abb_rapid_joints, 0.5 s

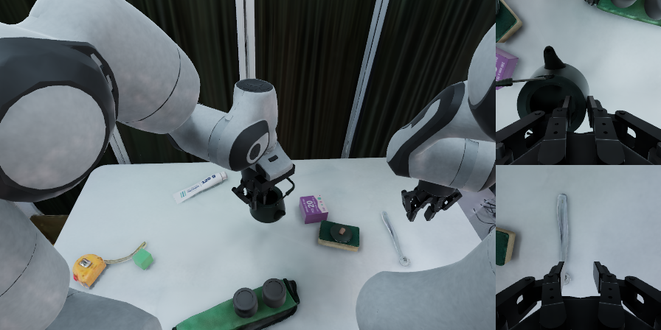R joints -24 -6 1 -156 1 151 -71, 373 -405 121, 1 0 -100, 5 -100 0, 35. L joints -12 -2 -20 -145 -1 143 67, 392 6 156, 1 0 -100, -60 80 -1, 19. Camera -152 0 781, 73 4 -68, 2 -100 -3
T_ROB_R: MoveAbsJ [-23.8,-5.7,1.5,-156.0,0.6,151.2,-70.8], vmax, fine, tool0;
T_ROB_R: g_MoveTo 34.9;
T_ROB_L: MoveAbsJ [-12.0,-2.2,-19.8,-144.5,-1.1,143.0,66.9], vmax, fine, tool0;
T_ROB_L: g_MoveTo 19.2;

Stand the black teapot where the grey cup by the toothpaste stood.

T_ROB_R: MoveAbsJ [-25.7,-13.4,-1.1,-157.8,0.1,144.7,-74.7], vmax, fine, tool0;
T_ROB_R: g_MoveTo 35.4;
T_ROB_L: MoveAbsJ [-15.7,8.6,-21.9,-131.2,4.4,139.0,59.6], vmax, fine, tool0;
T_ROB_L: g_MoveTo 0.1;
